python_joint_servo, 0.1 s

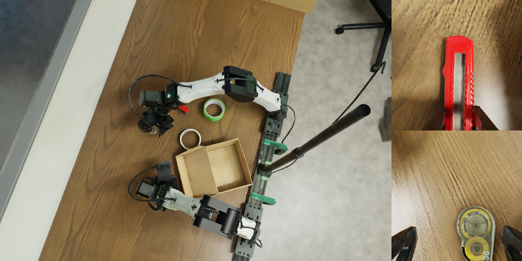R joints 16 129 99 -35 -24 -40, 480 -34 66, 24 49 -84, 89 -46 -1, 71. L joints -5 115 65 -28 27 61, 376 143 15, 15 -46 -88, -94 -34 2, 24. Camera 231 225 1322, 6 -23 -97, -96 -27 0
right.servo_j([0.287, 2.249, 1.726, -0.616, -0.412, -0.705])
right.gripper.move(0.071)
left.servo_j([-0.090, 2.002, 1.142, -0.490, 0.470, 1.073])
left.gripper.move(0.024)

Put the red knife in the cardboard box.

right.servo_j([0.278, 2.246, 1.732, -0.621, -0.332, -0.622])
right.gripper.move(0.076)
left.servo_j([-0.101, 1.887, 1.177, -0.591, 0.454, 1.057])
left.gripper.move(0.000)
